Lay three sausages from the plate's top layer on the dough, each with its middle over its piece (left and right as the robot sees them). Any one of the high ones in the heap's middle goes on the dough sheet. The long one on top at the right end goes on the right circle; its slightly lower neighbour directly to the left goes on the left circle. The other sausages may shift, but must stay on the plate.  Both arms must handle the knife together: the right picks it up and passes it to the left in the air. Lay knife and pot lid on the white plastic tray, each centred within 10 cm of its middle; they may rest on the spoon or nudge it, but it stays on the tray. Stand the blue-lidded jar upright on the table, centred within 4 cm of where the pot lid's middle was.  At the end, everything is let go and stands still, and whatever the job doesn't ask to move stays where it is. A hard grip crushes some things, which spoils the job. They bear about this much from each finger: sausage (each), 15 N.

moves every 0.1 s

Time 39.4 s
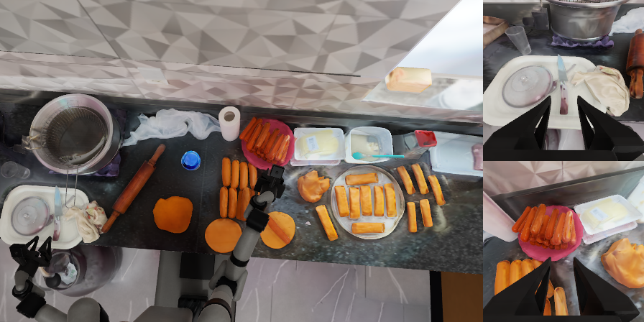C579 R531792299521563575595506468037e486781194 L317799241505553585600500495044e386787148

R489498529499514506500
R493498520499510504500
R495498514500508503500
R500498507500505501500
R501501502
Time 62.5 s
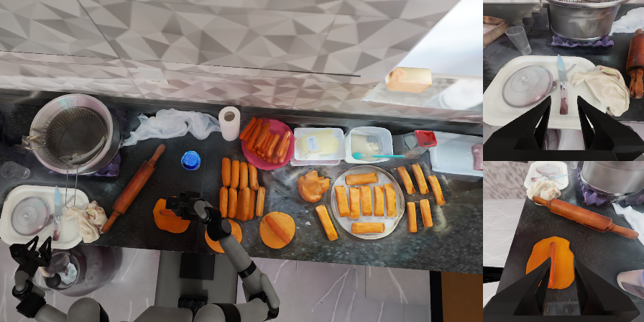C579 R437795268422562509511500599037e518768185 L317799241505553585600500495044e386787148

hold
hold
hold
hold
hold
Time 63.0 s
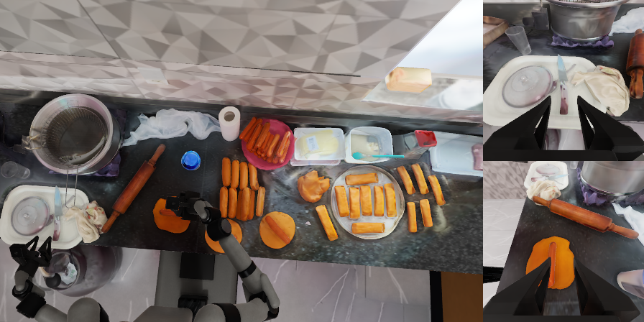C579 R437795268422562509511500599037e518768185 L317799241505553585600500495044e386787148

done
